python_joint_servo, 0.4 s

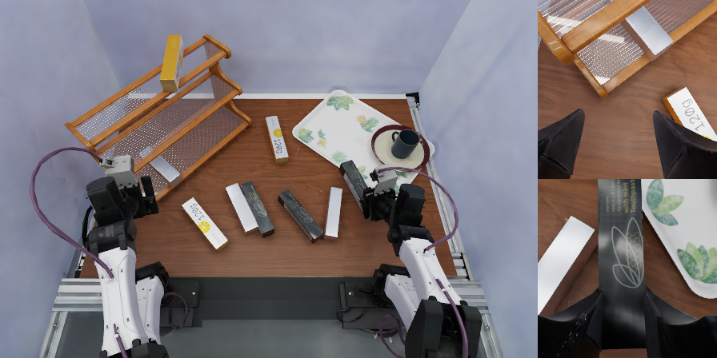R joints -8 47 16 -3 -23 -17, 262 -285 84, 80 27 -53, 34 -94 3, 33. L joints 19 35 35 -35 7 5, 222 364 173, 81 15 -57, 18 -98 0, 69. Camera -168 16 966, 49 -1 -87, 0 -100 1
right.servo_j([-0.132, 0.829, 0.274, -0.044, -0.400, -0.292])
right.gripper.move(0.033)
left.servo_j([0.327, 0.611, 0.610, -0.607, 0.126, 0.093])
left.gripper.move(0.069)

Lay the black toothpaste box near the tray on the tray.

right.servo_j([-0.303, 1.338, 0.811, -0.211, -0.678, -0.522])
right.gripper.move(0.000)
left.gripper.move(0.070)
